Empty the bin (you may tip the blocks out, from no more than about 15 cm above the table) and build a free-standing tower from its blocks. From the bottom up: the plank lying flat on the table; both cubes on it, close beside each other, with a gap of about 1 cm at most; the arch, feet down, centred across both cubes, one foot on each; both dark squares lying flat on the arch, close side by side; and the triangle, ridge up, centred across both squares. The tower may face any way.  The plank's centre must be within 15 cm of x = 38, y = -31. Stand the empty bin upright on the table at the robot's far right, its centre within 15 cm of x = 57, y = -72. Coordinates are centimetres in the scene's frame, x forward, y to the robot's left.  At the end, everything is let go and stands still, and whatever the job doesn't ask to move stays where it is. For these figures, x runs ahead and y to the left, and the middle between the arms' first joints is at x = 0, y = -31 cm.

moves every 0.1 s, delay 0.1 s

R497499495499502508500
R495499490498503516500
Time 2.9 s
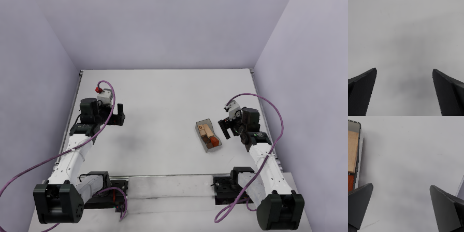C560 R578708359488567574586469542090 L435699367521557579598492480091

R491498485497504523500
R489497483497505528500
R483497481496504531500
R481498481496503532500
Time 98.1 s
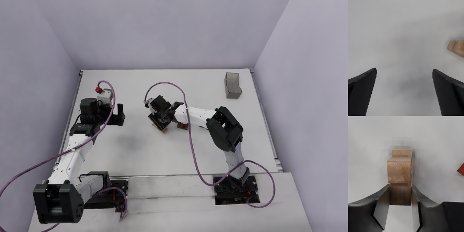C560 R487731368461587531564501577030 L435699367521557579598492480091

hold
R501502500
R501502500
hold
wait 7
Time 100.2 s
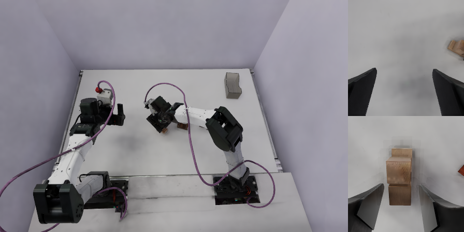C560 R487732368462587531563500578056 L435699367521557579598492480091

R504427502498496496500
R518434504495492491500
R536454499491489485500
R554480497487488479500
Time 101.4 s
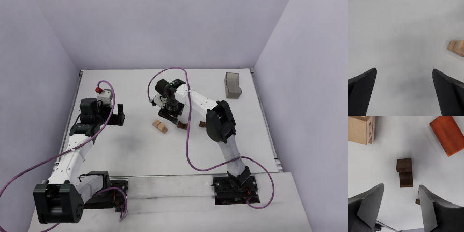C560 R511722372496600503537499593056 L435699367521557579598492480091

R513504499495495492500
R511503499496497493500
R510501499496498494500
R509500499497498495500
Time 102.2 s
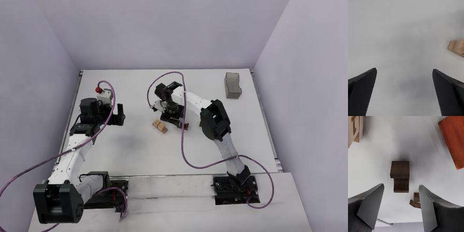C560 R514729373505600498529500596056 L435699367521557579598492480091

R505493498498500497500
R505491497498500498500
R505491497
R505491497
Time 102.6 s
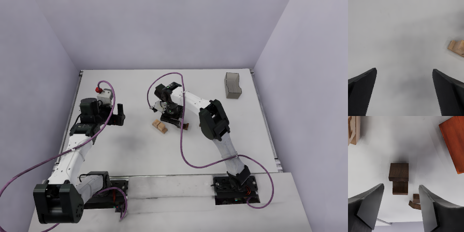C560 R514730373507600498529500596056 L435699367521557579598492480091

R505491497
R505491497498500498500
R505491497
R505492497
R505493497
R505493497
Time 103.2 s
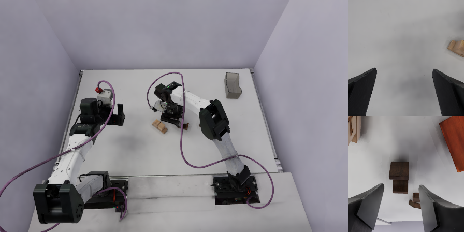C560 R514730373507600497528501596056 L435699367521557579598492480091

R504493497
R505493497
R504493497
R504493497
R504493497
R504493497
R504493497
R504494498
R503495499
R502497500
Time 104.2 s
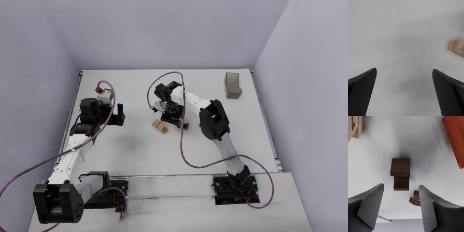C560 R515729372508600496528501596056 L435699367521557579598492480091

R501498500
R501498501
R501498501
R501498501
R500506501
R500512500
R500516499
R501520498
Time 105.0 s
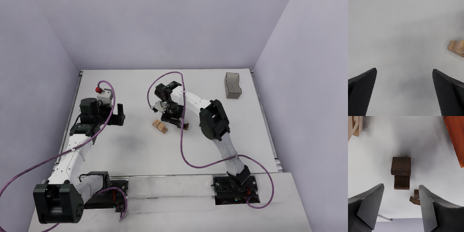C560 R515729372508600496528502596056 L435699367521557579598492480091

R502520498
R501519499
R500518499500499500500
R501519498
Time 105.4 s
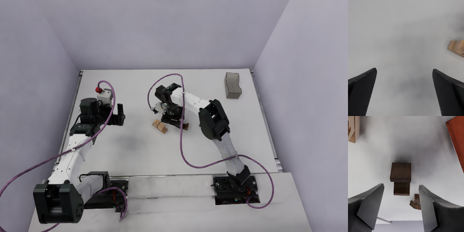C560 R515732372508600496528501596056 L435699367521557579598492480091

R501519498
R501518498
R501515498
R502514497
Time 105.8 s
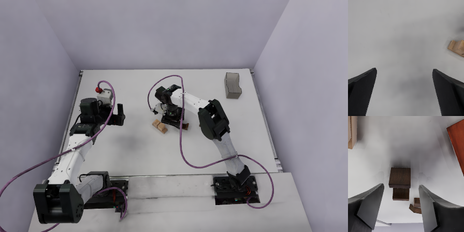C560 R515734372507600497528501596056 L435699367521557579598492480091

R502513496
R503512496
R502511497
R502511497
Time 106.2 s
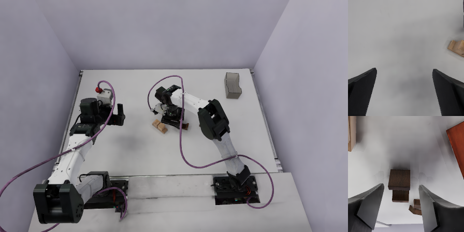C560 R515735372507600497528501596056 L435699367521557579598492480091

R503511496
R503511496
R502511496
R502511496
R502510497
R503511496
R502510496
R502510497
R503511496
R503510496
R502510496
R502510496
R502510496
R503510497
R502510496
R502510497
R502509497
R502508497
R502508497
R502508497
R502508497
R502508497
R502507497
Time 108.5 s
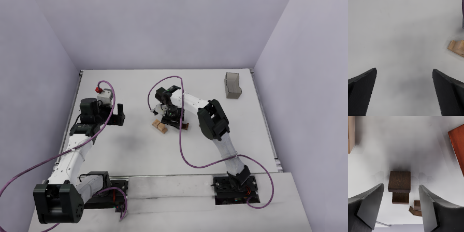C560 R515735372508600497528501596056 L435699367521557579598492480091

R502506497
R500504499
R500502499
R500502500
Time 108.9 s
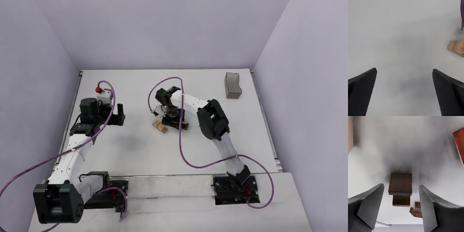C560 R515737372508600496528502596056 L435699367521557579598492480091

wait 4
R500502499500500499461
R500501499500500499461
R500501499500500499472
R500500499500501500488
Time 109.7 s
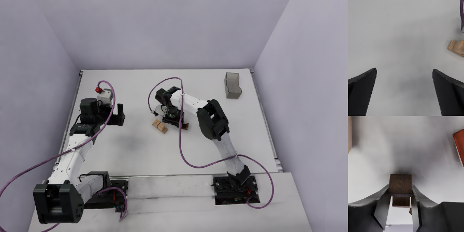C560 R515737372509600496528501596029 L435699367521557579598492480091

R500500500500501500488
R500500500500501500488
R500488499500500503490
R499475499500499506490
R499469498501498514490
R499462498503497521490
R497456499505497528490
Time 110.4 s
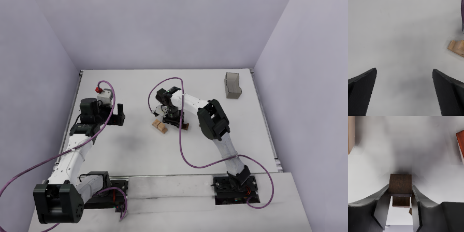C560 R516736370506600494526504596030 L435699367521557579598492480091

R491453504507496533490
R486457505508495536490
R485463502507494536490
R485465500506494535490
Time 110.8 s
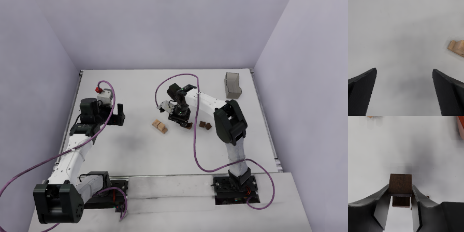C560 R519727368483598497523507597030 L435699367521557579598492480091

R484464500507494536490
R484462499508494537490
R485461497508493537490
R485460495508493537490
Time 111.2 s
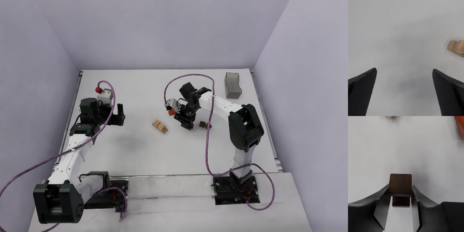C560 R520723366457590498518511598030 L435699367521557579598492480091

R484460495509492538490
R485462492509492538490
R486462490509492538490
R487465488509492538490
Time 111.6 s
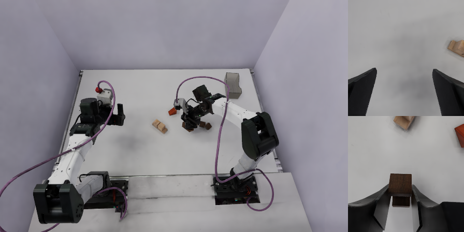C560 R520718362434575499513513598030 L435699367521557579598492480091

R488467487510492538490
R488475489511491538490
R488480491511491538490
R487485497512491539490
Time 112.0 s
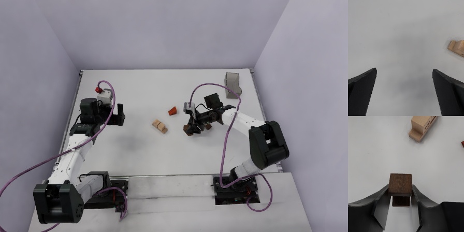C560 R521718356416555498507513599030 L435699367521557579598492480091

R487485501512492537490
R488481505511492531490
R489480507511493525490
R490479507510493520490
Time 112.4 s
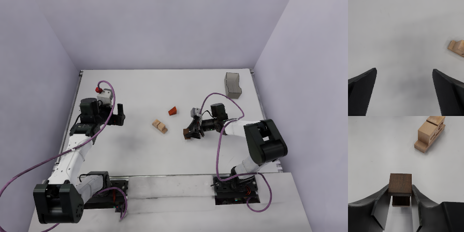C560 R519722354405531498502511599030 L435699367521557579598492480091

R493483504509494517490
R495488502507494515490
R497490502506495513490
R497490502506495513490
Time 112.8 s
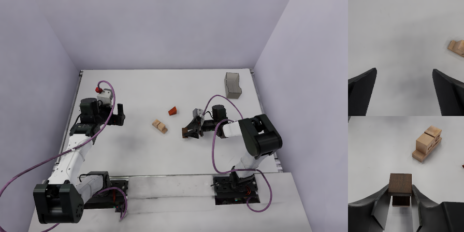C560 R518722355402520497499507600030 L435699367521557579598492480091

R498488502506495511490
R498486501506496509490
R499484501506496507490
R499484500505496506490
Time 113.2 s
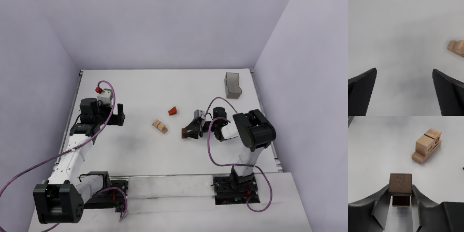C560 R517723355401513497497505600030 L435699367521557579598492480091

R500487499503496505490
R501490498502497504490
R501491498502497503490
R501492498501497503490
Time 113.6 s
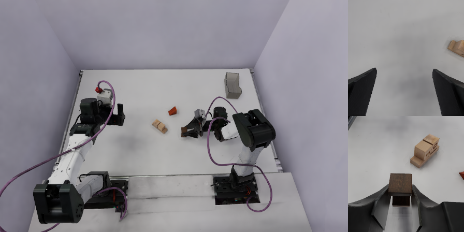C560 R517722356401511496497502600030 L435699367521557579598492480091

R501492498501497503490
R501492499501497503490
R501492499501497503490
R501492499502497502490
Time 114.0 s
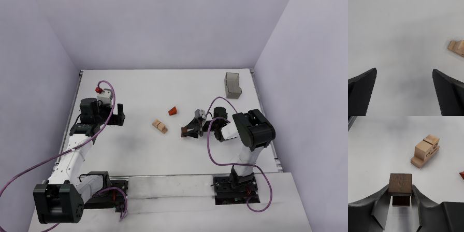C560 R517722356401511496496503600030 L435699367521557579598492480091

R501492499502497502490
R501491499502497502490
R501491499502497503490
R501490500502497503490
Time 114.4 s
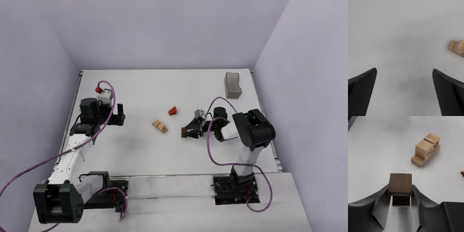C560 R517722355401511496496503600030 L435699367521557579598492480091

R501490500502497503490
R501490500502498503490
R500490500502498503490
R500490500502497503490
R501491499502497502490
R501492499502497502490
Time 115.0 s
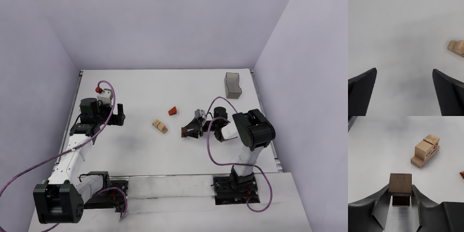C560 R517722355401511496496503600030 L435699367521557579598492480091

R501492499502497502490
R500490500502497503490
R500490500503498503490
R500490500503498503490
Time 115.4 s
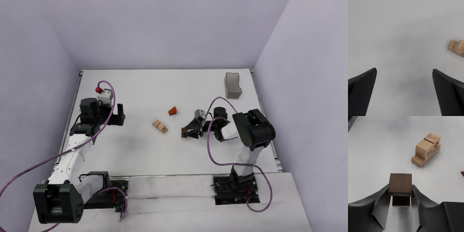C560 R517722355401511496496504600030 L435699367521557579598492480091

R500490500503497503490
R501491499502497502490
R501492499501497502490
R501492499501497502490
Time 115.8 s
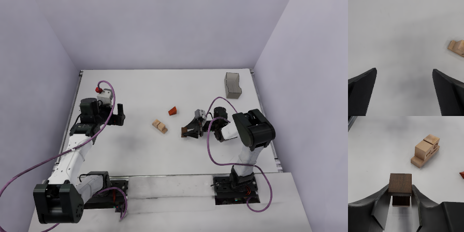C560 R517722355401511496496503600030 L435699367521557579598492480091

R501496500502497503490
R501500500502497503490
R501503500503497503490
R501500500503497503490
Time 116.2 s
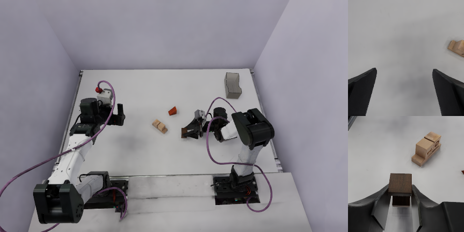C560 R517724355401511496496504600030 L435699367521557579598492480091

R501497501504497503490
R501497500504497503490
R501499500504497503490
R501501500504497503490
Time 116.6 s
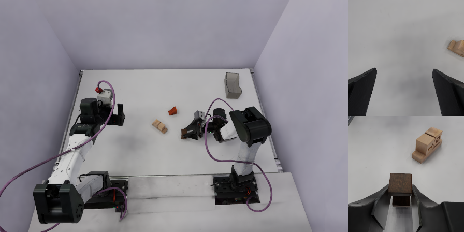C560 R517726355401511496496505600030 L435699367521557579598492480091

R501499500504497503490
R501496500504497503490
R501496500503498502490
R501496500503498502490
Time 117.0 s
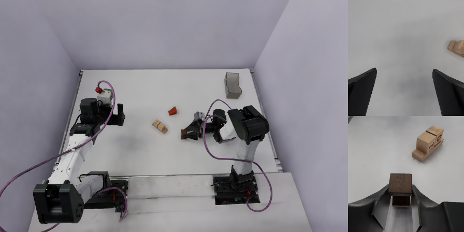C560 R517728355401510495495504600030 L435699367521557579598492480091

R501495501502498502490
R501495501502498502490
R501495500502498502490
R501495500502498502490
R501495500502498502490
R501495500502498502490
R501495500502498502490
R501495500502499502490
R501496500
R500497500
